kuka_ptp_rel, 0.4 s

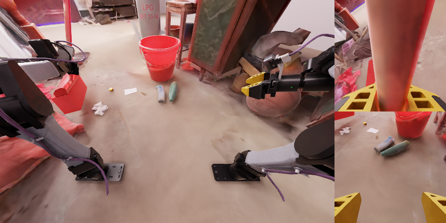R joints -35 79 82 -84 -61 -79, 274 -324 295, 56 68 -47, 77 -64 -1, 70. L joints 27 101 82 0 0 27, 490 556 262, 84 42 -35, 26 -87 -43, 23. Camera -77 9 549, 63 -1 -78, 0 -100 1

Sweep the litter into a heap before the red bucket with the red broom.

R: GRIP(70.2)
L: PTP_REL {A1 0.17, A2 0.22, A3 0.22, A4 -1.01, A5 -0.56, A6 -0.03}
L: GRIP(0.0)
